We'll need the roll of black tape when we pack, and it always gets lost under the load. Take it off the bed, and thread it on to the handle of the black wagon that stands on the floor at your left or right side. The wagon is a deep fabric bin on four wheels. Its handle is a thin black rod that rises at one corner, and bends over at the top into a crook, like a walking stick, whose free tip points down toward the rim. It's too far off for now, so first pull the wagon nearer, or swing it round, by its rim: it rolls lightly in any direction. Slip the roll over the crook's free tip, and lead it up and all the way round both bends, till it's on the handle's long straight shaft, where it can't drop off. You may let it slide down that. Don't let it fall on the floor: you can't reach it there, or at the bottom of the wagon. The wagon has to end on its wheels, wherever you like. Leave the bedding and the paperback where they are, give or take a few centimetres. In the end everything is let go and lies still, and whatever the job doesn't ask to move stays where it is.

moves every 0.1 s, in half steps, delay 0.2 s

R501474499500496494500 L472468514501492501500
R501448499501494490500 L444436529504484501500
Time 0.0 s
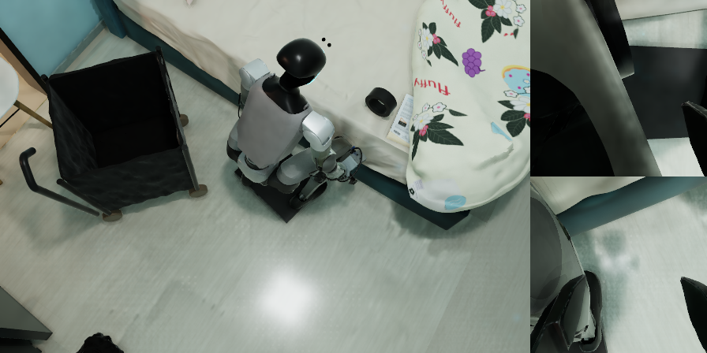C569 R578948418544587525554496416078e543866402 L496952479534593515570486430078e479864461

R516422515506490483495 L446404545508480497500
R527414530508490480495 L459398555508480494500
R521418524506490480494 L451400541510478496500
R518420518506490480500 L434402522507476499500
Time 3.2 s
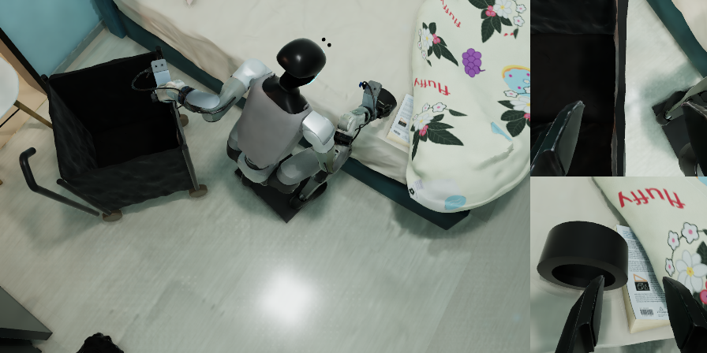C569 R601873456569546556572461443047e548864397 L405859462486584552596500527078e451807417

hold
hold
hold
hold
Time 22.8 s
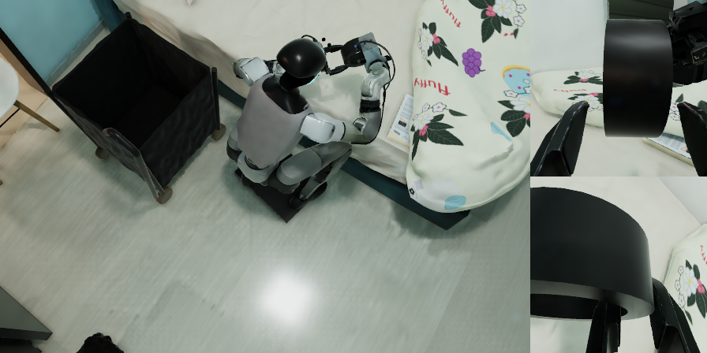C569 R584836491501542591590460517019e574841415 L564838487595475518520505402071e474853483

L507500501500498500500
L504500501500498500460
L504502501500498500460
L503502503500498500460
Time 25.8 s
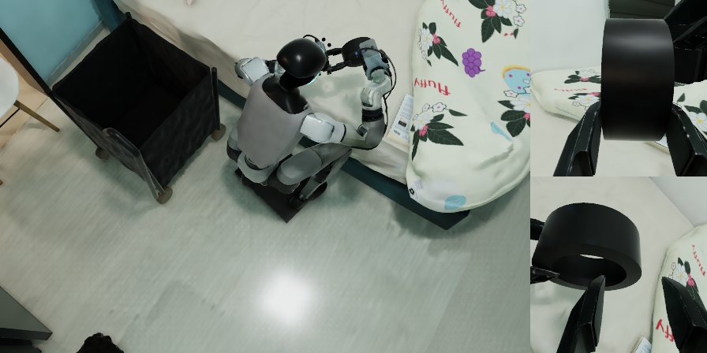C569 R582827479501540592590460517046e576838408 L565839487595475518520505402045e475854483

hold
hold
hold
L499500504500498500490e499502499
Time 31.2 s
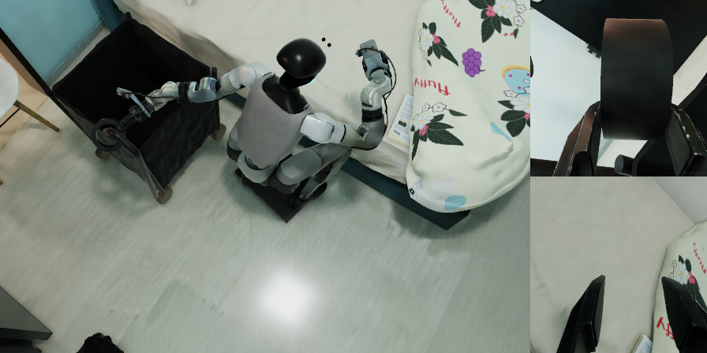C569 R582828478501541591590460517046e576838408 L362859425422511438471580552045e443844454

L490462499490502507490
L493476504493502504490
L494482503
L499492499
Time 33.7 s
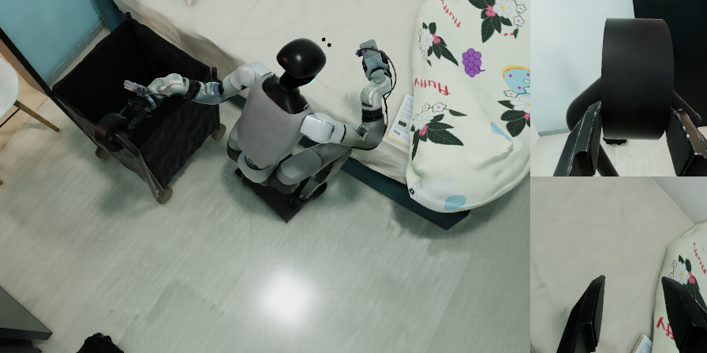C569 R582828478501541591590460517046e576838408 L380823409444489418417518554045e446848453

L513508487530498535490e504506487
L510510490531498534490
L510508493530500535490
L510510490528500537490
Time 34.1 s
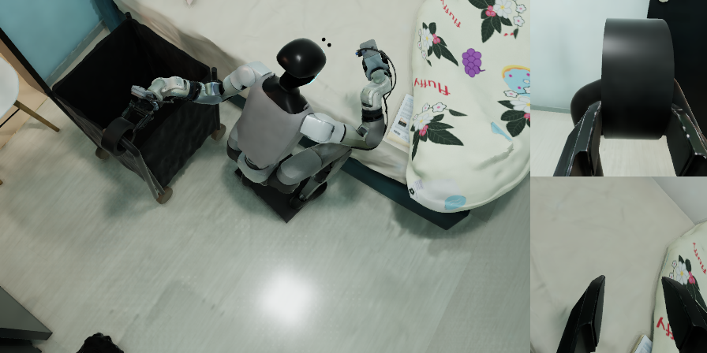C569 R582828478501541591590460517046e576838408 L384823406451493413414491550045e447848453

L510512490528502537490
L510516490528502537490
L510518490528502537490
L510518490527502538490
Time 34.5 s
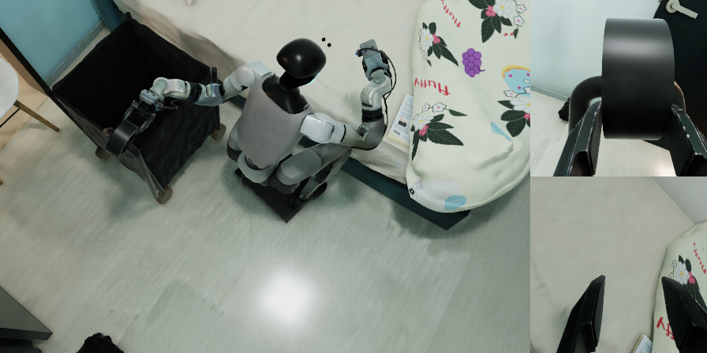C569 R582828478501541591590460517046e576838408 L386824404453496412418464545045e447849452

L510520490527502538490
L508522489528502537490
L510522487527500535490
L511524489527500535490
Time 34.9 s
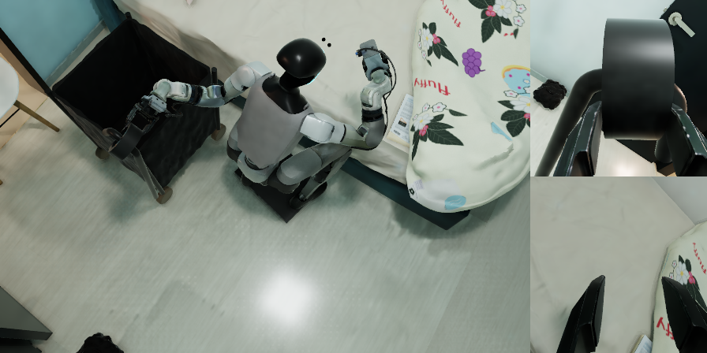C569 R582828478501541591590460517046e576838408 L389825403454499411428442538045e449850451

L513528487527500535490
L513532487526500537490
L510534487526500537490
L510536487526500537490
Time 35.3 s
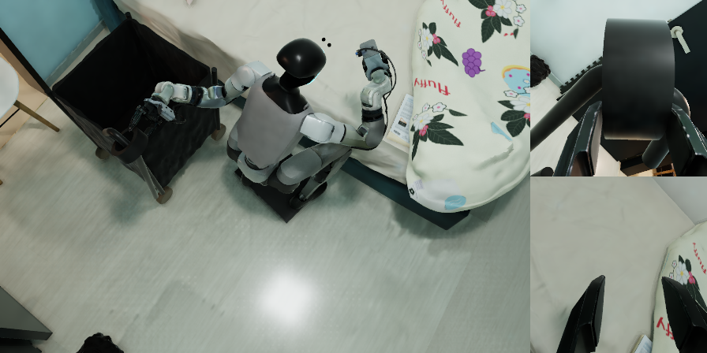C569 R582828478501541591590460517046e576838408 L391829401455503411446419524045e450851451

L508538489524498535490
L507540490523498534490
L503532494517498523490e506504489
L501528499513498518490e504504484
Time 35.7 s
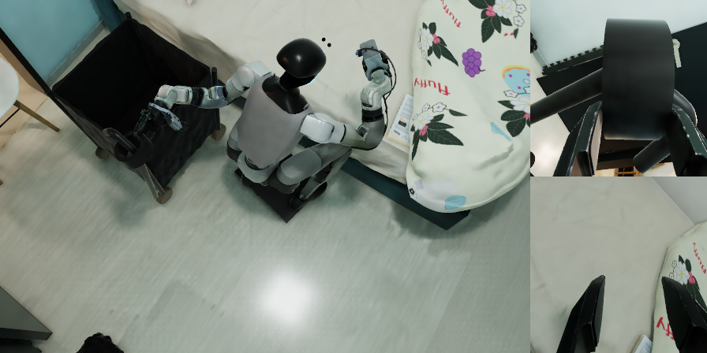C569 R582828478501541591590460517046e576838408 L393834399455507411466406510045e451852452

L497526503510500516490
L497528503511500517490
L499526499510500516490
L499520499506500508490
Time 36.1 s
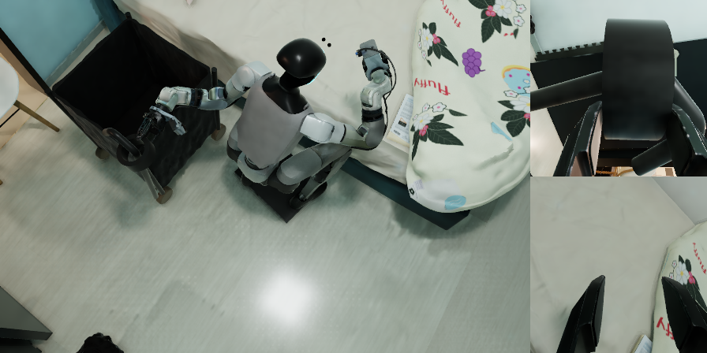C569 R582828478501541591590460517046e576838408 L393838399456509411477403502045e451853450

L500520497506500506490e503500480
L499520499504500504490e503500477
L496520504503500506490
L494522506
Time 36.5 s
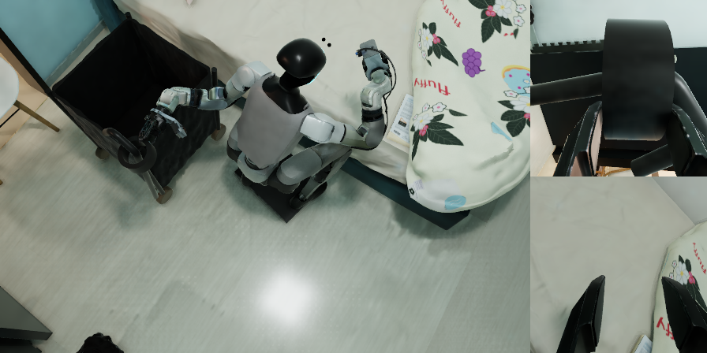C569 R582828478501541591590460517046e576838408 L394841399456510411486401496045e451853450

L499516501500498503490
L499516501501500501490e501498484
L499516501501500501490e501498482
L499516501501500501490
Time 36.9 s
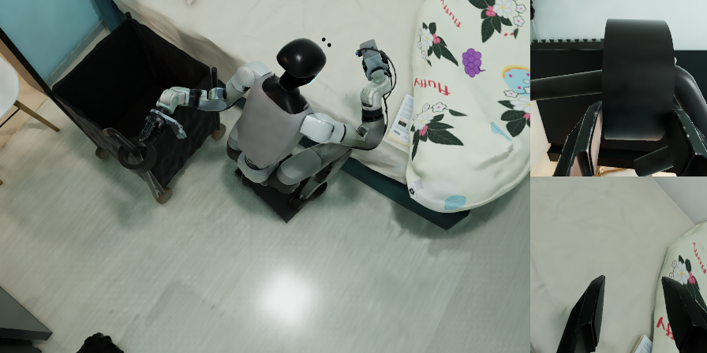C569 R582828478501541591590460517046e576838408 L393843399456510411489401494045e451852449

L499516501
L500512497500500503490
L499510499
L499510499
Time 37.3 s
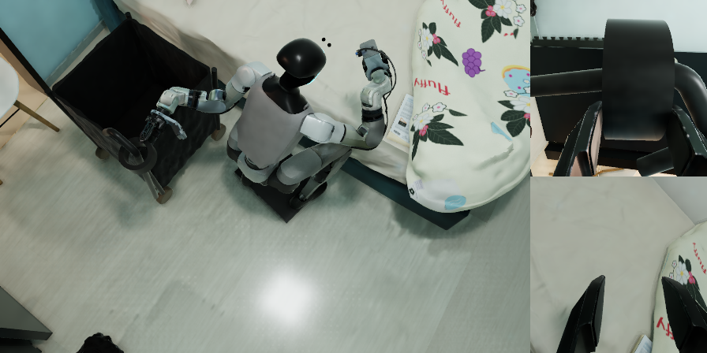C569 R582828478501541591590460517046e576838408 L393845400456511411492401492045e451852448

L501512499500498500490
L501514499e500498492
L501514499501498501490e500498492
L501512499
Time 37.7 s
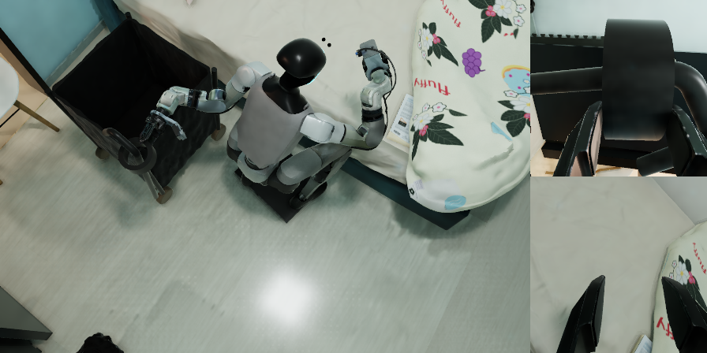C569 R582828478501541591590460517046e576838408 L393845400456511411493401491045e451852448

L500512497
L500508497499500501490
L500510497
L501510499
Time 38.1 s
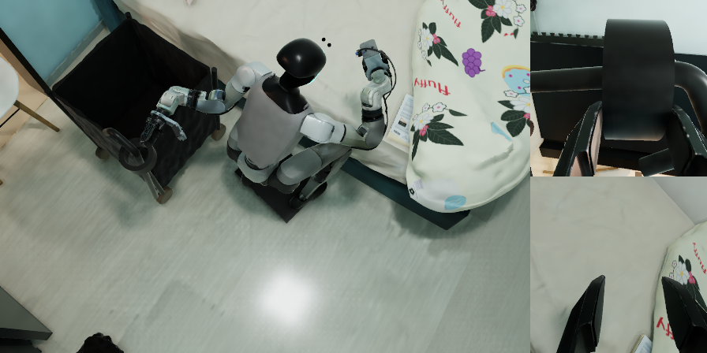C569 R582828478501541591590460517046e576838408 L392847400456512411495401489045e450852447

L503508497
L503508497
L503506497
L503506497
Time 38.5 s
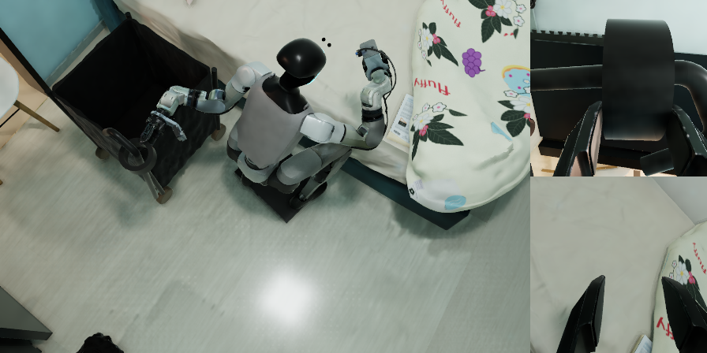C569 R582828478501541591590460517046e576838408 L392847400456511411496401489045e450852447

L503506497
L501504496
L501504496
L500504497
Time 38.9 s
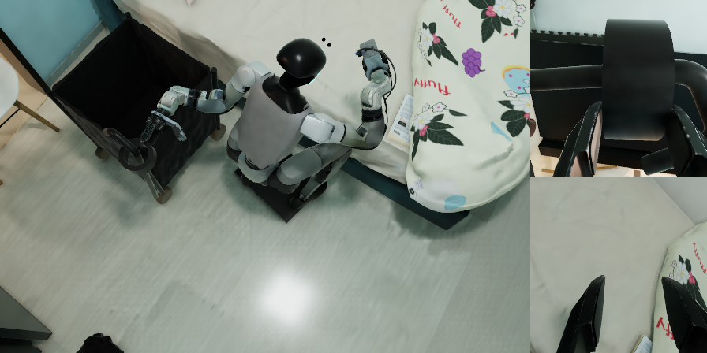C569 R582828478501541591590460517046e576838408 L392848400456511411496401490045e451852447

L501500499
hold
hold
hold
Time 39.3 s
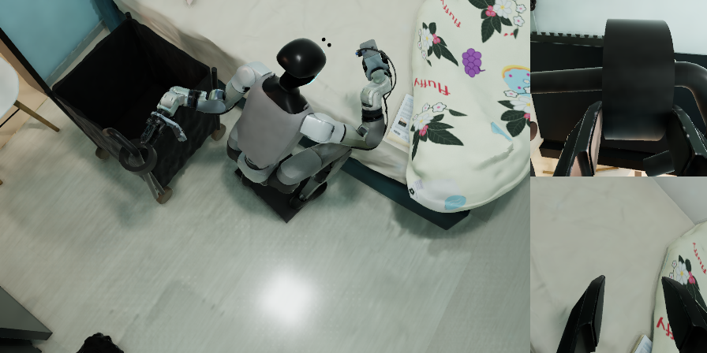C569 R582828478501541591590460517046e576838408 L392848400456511411495401490045e451852447

hold
L500498500500500500534
L500498500500500500534
L500500500500500500528
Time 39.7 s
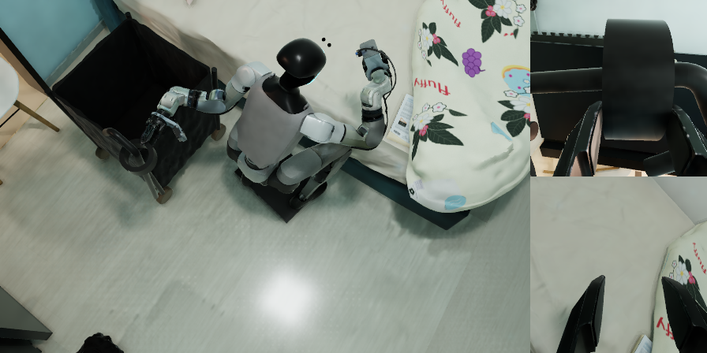C569 R582828478501541591590460517046e576838408 L392848400456511411495401490047e451852447

L500500500500500500508
hold
hold
hold
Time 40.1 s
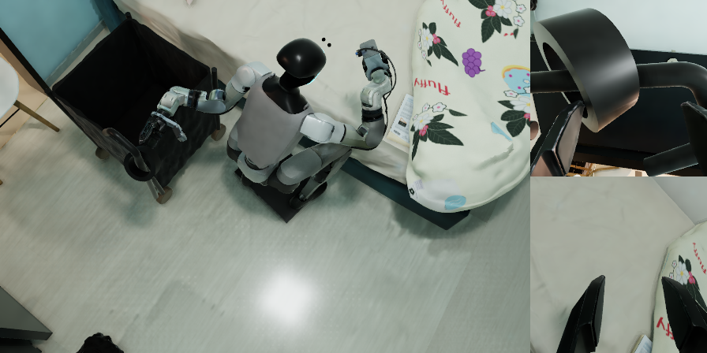C569 R582828478501541591590460517046e576838408 L392848400456511411495401490078e451852448

L510482518500492500500
L520464537500486500500
L527448549499480501500
L527442552496480501500
L517464534497486500500
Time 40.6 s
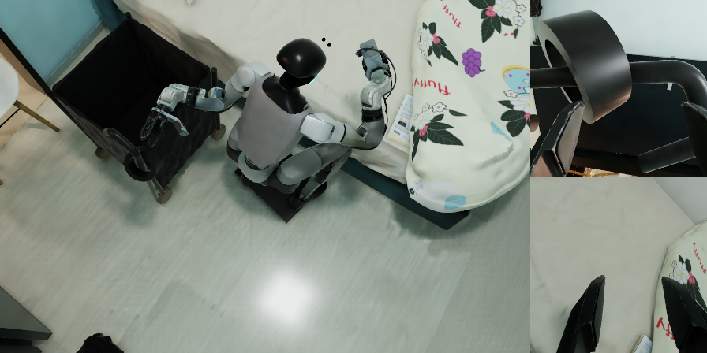C569 R582828478501541591590460517046e576838408 L394846402460513409495401488078e450851449

L511488511499492499500
L503506503
L500506503
L499508504
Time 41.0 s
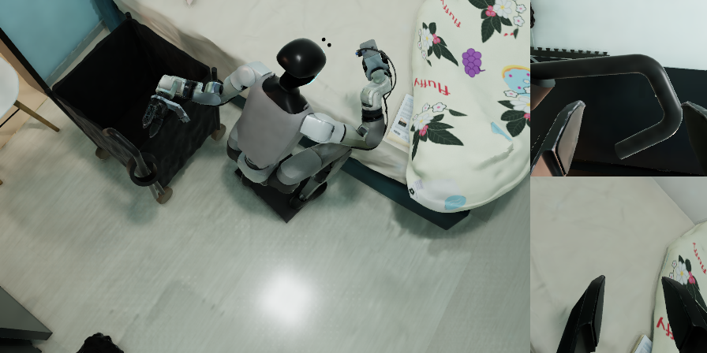C569 R582828478501541591590460517046e576838408 L397838409467509406498400491078e447849453

L499508504
L499508504
L499506501
hold
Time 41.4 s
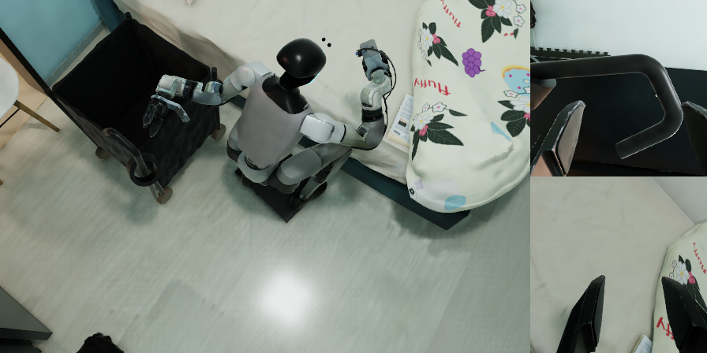C569 R582828478501541591590460517046e576838408 L397838409467510406497401490078e447849453

hold
hold
hold
hold
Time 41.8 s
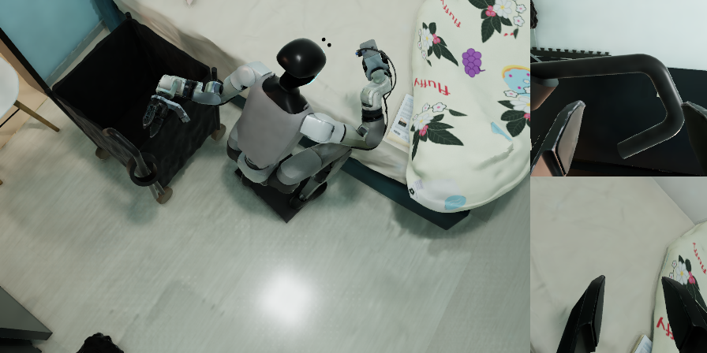C569 R582828478501541591590460517046e576838408 L397839409468511406497401490078e447849453

hold
hold
hold
hold
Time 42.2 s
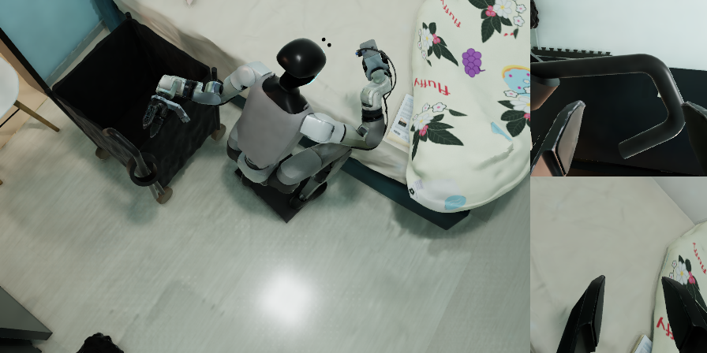C569 R582828478501541591590460517046e576838408 L397839409467511406497401489078e447849453

hold
hold
hold
hold
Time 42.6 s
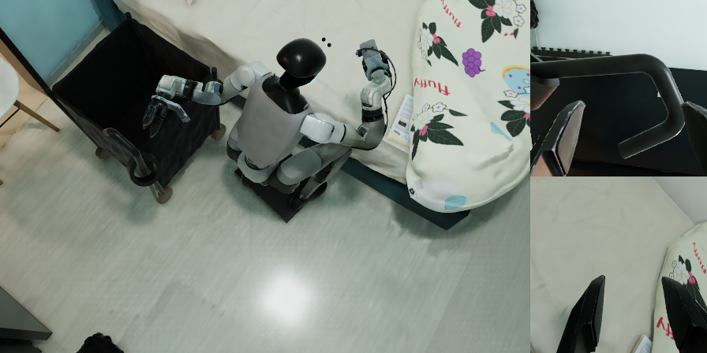C569 R582828478501541591590460517046e576838408 L397839409467511406497401490078e447849453

hold
hold
hold
hold
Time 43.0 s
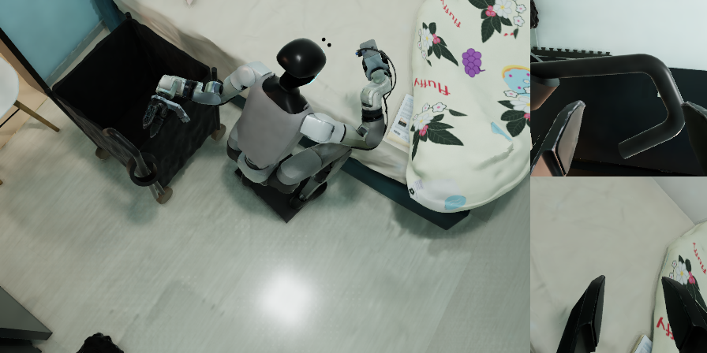C569 R582828478501541591590460517046e576838408 L397839409467511406497401490078e447849453

done
